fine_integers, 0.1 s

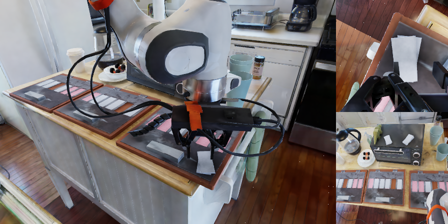R 373 -412 39, -1 -1 -100, -43 90 -1, 54. Camera 1 -567 410, 71 47 -52, 54 -84 -3
37286,-41208,3891,6841,-30588,118,5355

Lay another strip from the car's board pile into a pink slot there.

37209,-42449,3611,7397,-30535,37,5313
